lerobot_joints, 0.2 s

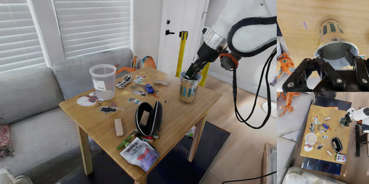R joints -18 -24 11 -142 7 140 -4, 507 -60 114, 38 -4 -92, 12 99 0, 57. Camera 335 586 436, 48 -70 -53, -82 -57 1
{"j1.pos": -18.2, "j2.pos": -23.8, "j3.pos": 10.9, "j4.pos": -141.8, "j5.pos": 7.1, "j6.pos": 140.5, "j7.pos": -4.1, "grip.pos": 65}

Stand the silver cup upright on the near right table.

{"j1.pos": -18.3, "j2.pos": -23.4, "j3.pos": 10.9, "j4.pos": -141.4, "j5.pos": 7.1, "j6.pos": 140.3, "j7.pos": -3.9, "grip.pos": 64}
